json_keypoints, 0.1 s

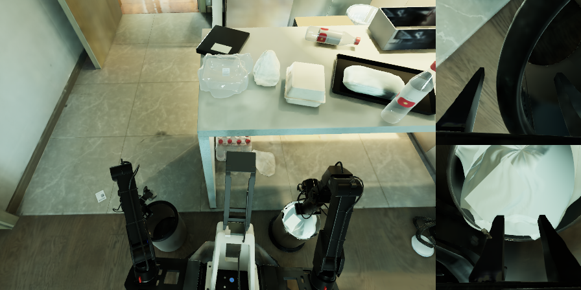R 225 -335 362, -1 1 -100, 5 -100 -1, 25. L 229 436 292, 22 -15 -96, -59 -80 -1, 58. Camera -112 43 1477, 54 4 -84, 5 -100 -1
{"right": {"points": [225.7, -336.4, 482.0, 223.4, -312.3, 362.3, 225.8, -357.6, 361.7]}, "left": {"points": [202.7, 453.5, 408.2, 205.5, 404.2, 292.1, 251.8, 466.9, 292.8]}}

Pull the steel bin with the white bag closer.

{"right": {"points": [226.0, -360.5, 483.0, 224.4, -338.0, 362.9, 225.6, -384.0, 363.0]}, "left": {"points": [202.6, 453.4, 408.4, 205.4, 404.1, 292.2, 252.0, 467.0, 293.0]}}
